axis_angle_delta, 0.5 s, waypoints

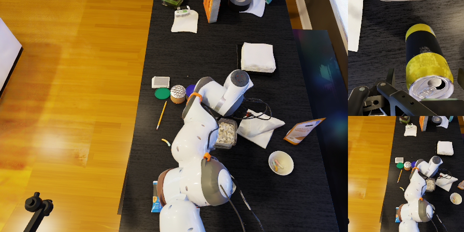R 831 54 116, 31 1 -95, -7 100 -1, 87. Camera 170 128 1137, 43 13 -89, 29 -96 0

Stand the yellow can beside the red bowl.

position: 0.0 0.0 0.0; rotation: 0.43 0.83 -0.35 0.1; gripper: 5.7
